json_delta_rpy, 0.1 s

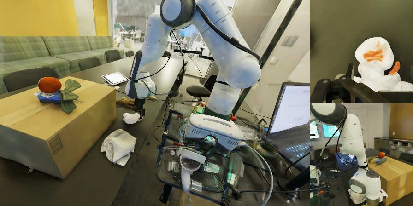R 445 -127 48, -1 0 -100, -70 71 0, 85. Camera 198 564 625, 17 -84 -52, -95 -28 15

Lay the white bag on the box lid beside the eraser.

{"arm": {"position": {"x": 0.0, "y": 0.1, "z": -2.6}}}
